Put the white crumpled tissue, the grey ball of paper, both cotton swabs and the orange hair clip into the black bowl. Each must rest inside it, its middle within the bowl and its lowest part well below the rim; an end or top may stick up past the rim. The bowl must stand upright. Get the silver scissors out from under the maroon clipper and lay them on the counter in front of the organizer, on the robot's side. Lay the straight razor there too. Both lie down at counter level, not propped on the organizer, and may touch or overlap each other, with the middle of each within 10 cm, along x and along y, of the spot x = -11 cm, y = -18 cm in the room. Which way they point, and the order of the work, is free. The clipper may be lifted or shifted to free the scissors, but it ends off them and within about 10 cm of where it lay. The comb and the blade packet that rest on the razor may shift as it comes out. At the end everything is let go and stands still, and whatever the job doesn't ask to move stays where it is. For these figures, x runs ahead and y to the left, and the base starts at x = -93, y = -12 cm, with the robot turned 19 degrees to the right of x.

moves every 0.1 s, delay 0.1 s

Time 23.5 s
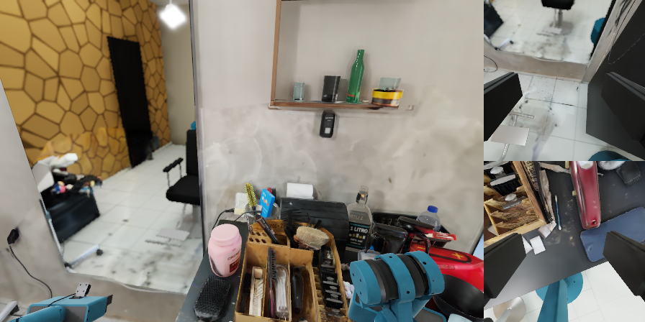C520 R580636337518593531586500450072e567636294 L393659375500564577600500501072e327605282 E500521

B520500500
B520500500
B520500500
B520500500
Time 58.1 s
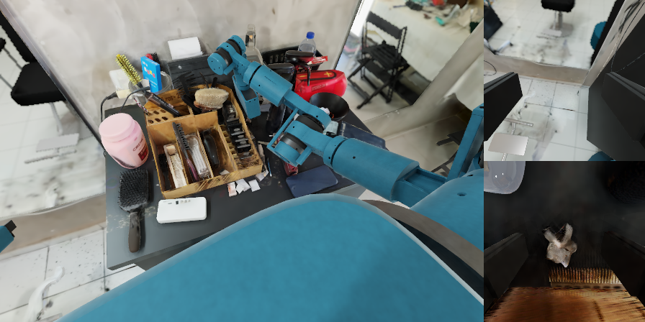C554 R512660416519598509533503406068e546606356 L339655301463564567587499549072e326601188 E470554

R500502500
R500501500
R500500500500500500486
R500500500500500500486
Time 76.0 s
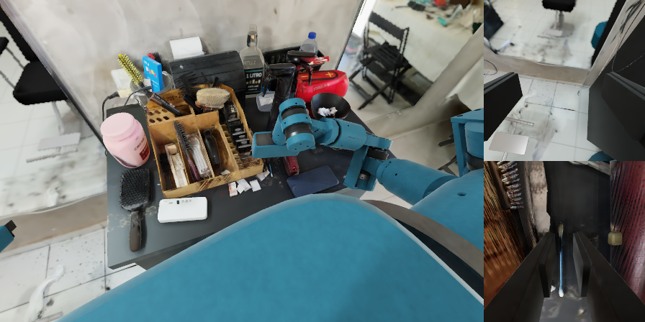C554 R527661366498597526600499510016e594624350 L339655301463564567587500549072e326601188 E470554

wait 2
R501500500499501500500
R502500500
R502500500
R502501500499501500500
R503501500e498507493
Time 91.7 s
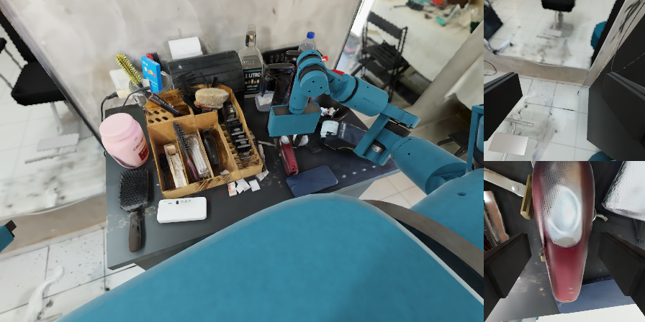C554 R541654375500600500599500514062e606609359 L339655301463564567587500549072e326601188 E470554

R500514500e500510493
R500512499500499500500e499509494
R500506498500499500460
R500501500500500500460
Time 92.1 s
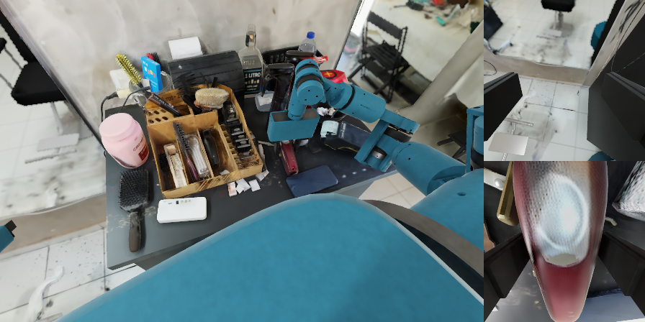C554 R541659375500600500599500515056e607612357 L339655301463564567587500549072e326601188 E470554

R500499500500500500460
R500499500500500500460
R500500500500500500460
R500500500500500500460
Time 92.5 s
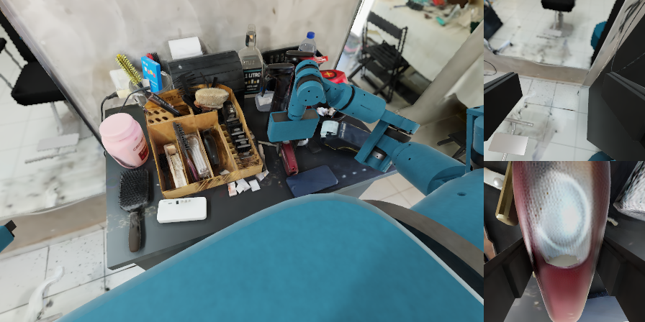C554 R541659375500600501599500515046e607612357 L339655301463564567587500549072e326601188 E470554

R499487498
R499474497
R500467494500503500490
R503466490500507500490
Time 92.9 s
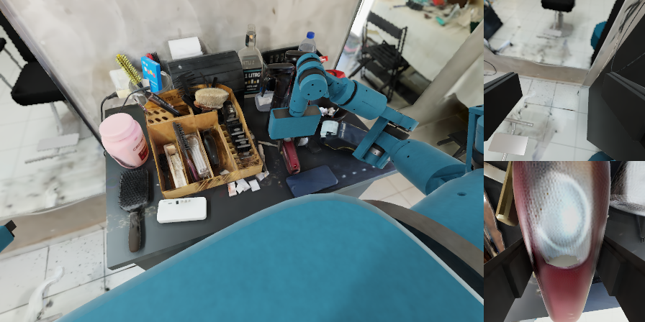C554 R542653374501600500599499514046e606611359 L339655301463564567587500549072e326601188 E470554

R506480491501512501490
R510494494501514501490e502509494
R508499496500509500490e500510494
R507499495499510500490
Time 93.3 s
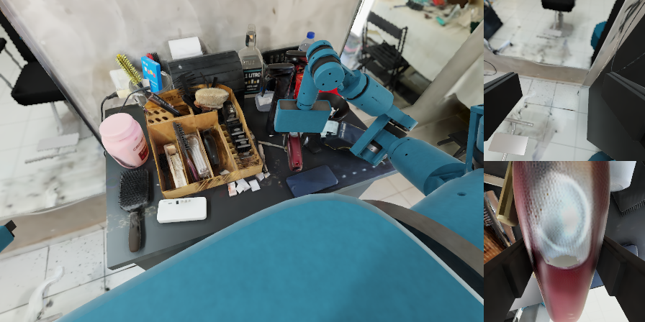C554 R544646370501600500600499497046e605610359 L339655301463564567587500549072e326601188 E470554

R511499494500514500490
R507499496500509500490
R508499496500509500490
R511499494500513500490
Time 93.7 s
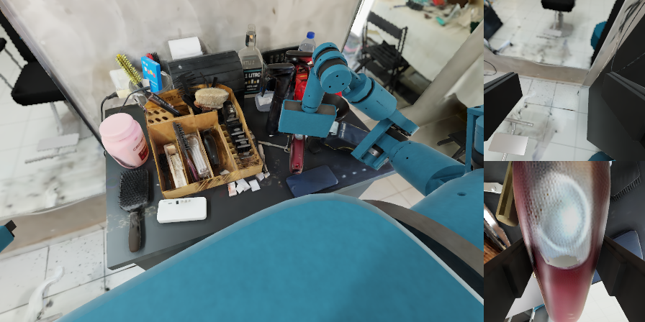C554 R547646368501600500599499483046e606612357 L339655301463564567587500549072e326601188 E470554

R508498496500509500490
R508499496500510500490e501508494
R511499494500514500490e503510492
R507500495500509501490
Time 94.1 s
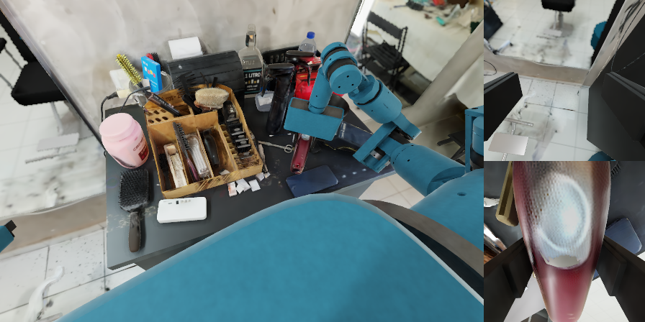C554 R552644367501600500593500464046e608614355 L339655301463564567587500549072e326601188 E470554

R506502498500510500490
R507504498500516500490
R507505498500517500490
R508506498499517500490
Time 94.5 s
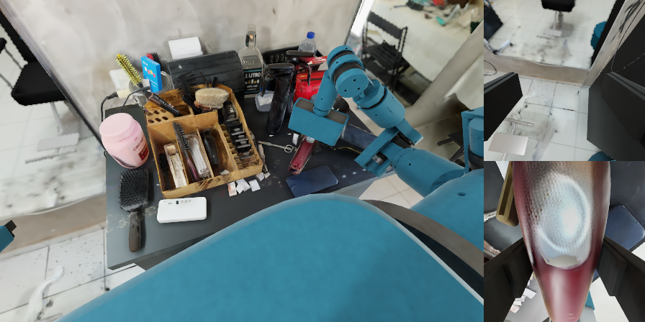C554 R554645365500600500586500449046e610617353 L339655301463564567587500549072e326601188 E470554

R508506498499517500490
R508505498500517500490
R508505498500517500490
R508505498500517500490
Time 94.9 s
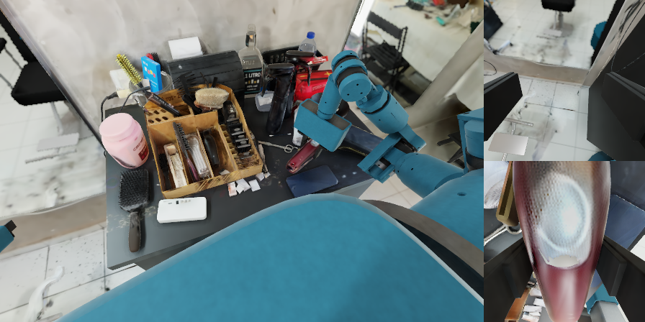C554 R557648365500600500567500426046e612620350 L339655301463564567587500549072e326601188 E470554

R508505498500517500490
R508506498500517500490
R504510499500514500490
R501513499500510500490
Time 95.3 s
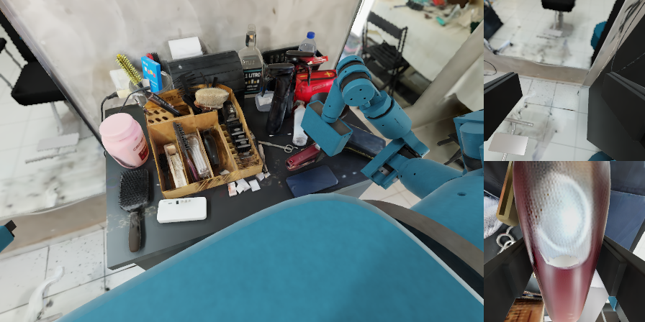C554 R561651364500600500546500411046e615622346 L339655301463564567587500549072e326601188 E470554

R501514499500508500490
R501514499500508500490
R500509500500506500490
R500509500
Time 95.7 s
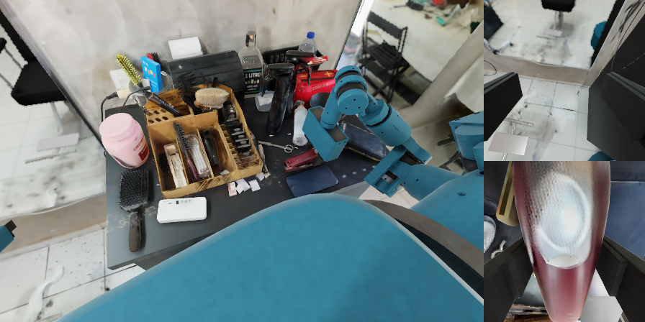C554 R561656364500600501535500406046e616625342 L339655301463564567587500549072e326601188 E470554

R500513500
R501508499499500499515e498506494
R501502499499500499515e496504497
R499500500500500500512
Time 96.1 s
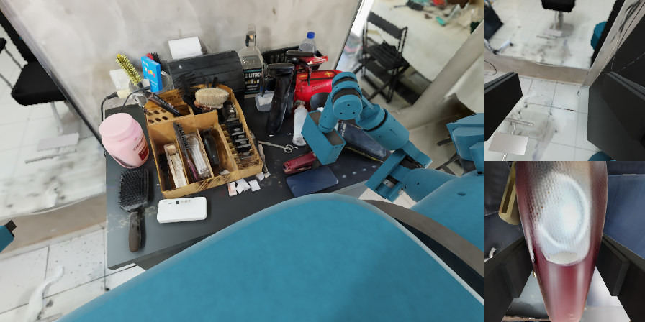C554 R561660364501600500533500406054e616627340 L339655301463564567587500549072e326601188 E470554

hold
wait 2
R500478500
R500456500
R498454502501500501460
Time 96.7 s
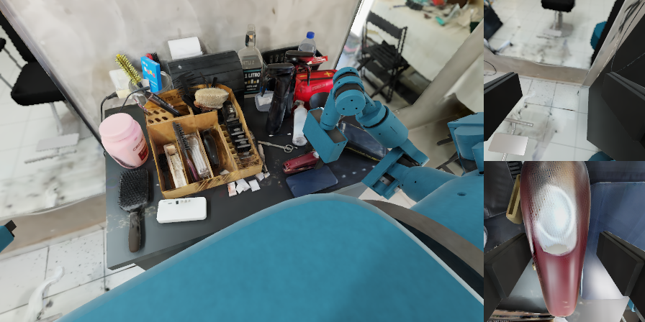C554 R562654363502600499533498406060e614626343 L339655301463564567587500549072e326601188 E470554

R497460502501500501460
R498478502501500501468e500482516
R498494502501499501484e509488507
R502500501500500499494
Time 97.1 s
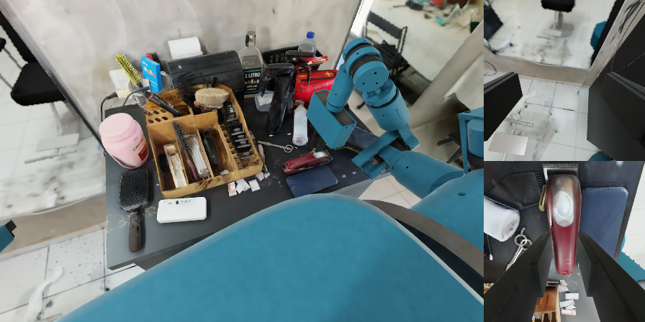C554 R561641364500600500533500406021e609620351 L339655301463564567587500549072e326601188 E470554

R500500500
hold
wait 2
R498499502500500501500e499501500
R494498509501502503500e495503500
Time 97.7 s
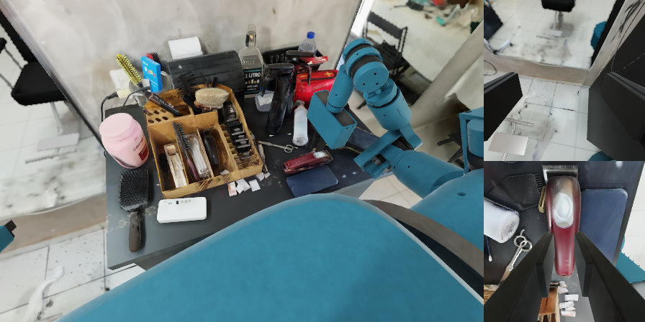C554 R561641364500600500533500406018e609619351 L339655301463564567587500549072e326601188 E470554

R488498517502504505500e488505499
R482498525503505506500e482508499
R479498530503507507500e476509499
R479499534503508508500e472511497
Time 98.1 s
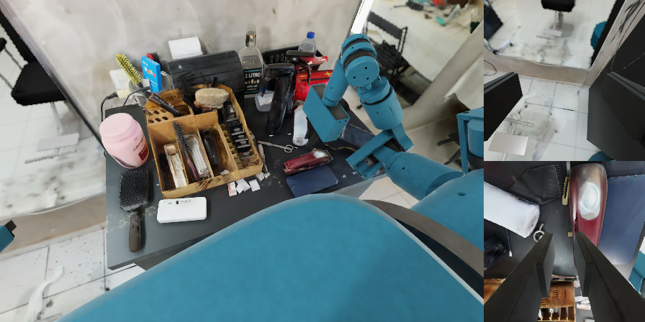C554 R556640373494600504527506404018e604622351 L339655301463564567587500549072e326601188 E470554

R480501536502509508500e469512496
R483505535501509507500e466512495
R486509532501509505500e464512493
R488513528499509503500e463511492
